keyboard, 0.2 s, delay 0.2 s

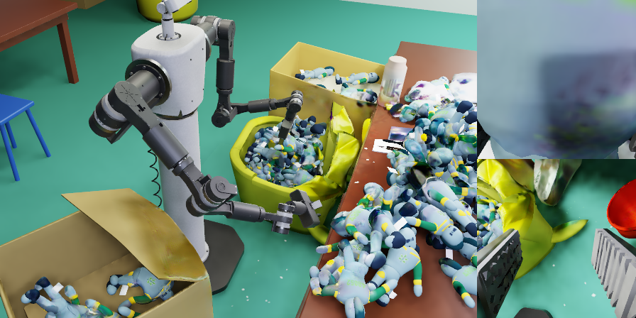R 304 1277 1506, 49 59 64, 37 53 -76, 46. L 224 1321 2111, -17 96 20, -34 13 -93, 62. Camera 1767, 0 56 83, 100 0 0

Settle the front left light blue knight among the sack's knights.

R> x2 L> d10 f24 s6 i3 q9 l2 x41
